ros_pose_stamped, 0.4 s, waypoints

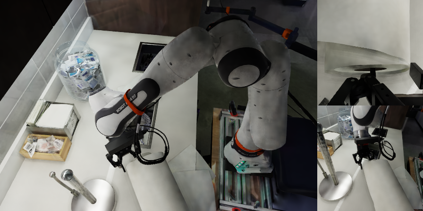R 467 187 49, -37 40 -84, 74 68 -1, 57. Camera 290 490 917, 11 -58 -81, -98 -19 0
pose: {position: {x: 0.4668, y: 0.1866, z: 0.0490}, orientation: {x: -0.386, y: -0.878, z: -0.112, w: 0.261}}
gripper: {position: 0.0568}

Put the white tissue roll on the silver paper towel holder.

pose: {position: {x: 0.4653, y: 0.1851, z: 0.0508}, orientation: {x: -0.387, y: -0.877, z: -0.112, w: 0.261}}
gripper: {position: 0.0572}
